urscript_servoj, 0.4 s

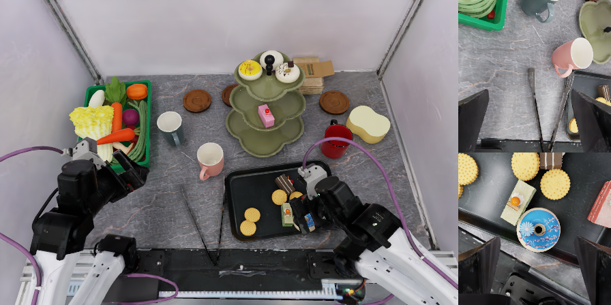R joints 41 29 28 -50 6 8, 129 -206 104, 54 35 -77, 53 -85 -1, 85. L joints -9 26 47 -55 -3 -34, 176 267 230, 83 -8 -55, 22 -87 45, 92. Camera -167 -26 940, 50 5 -86, 2 -100 -5
servoj([0.7142, 0.5065, 0.4851, -0.8649, 0.1020, 0.1332]) # right
rq_move(20) # right
servoj([-0.1489, 0.4458, 0.8119, -0.9541, -0.0488, -0.5936]) # left
rq_move(2) # left

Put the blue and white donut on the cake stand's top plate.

servoj([0.4039, 0.4853, 0.3131, -0.7306, -0.2066, -0.0924]) # right
rq_move(19) # right
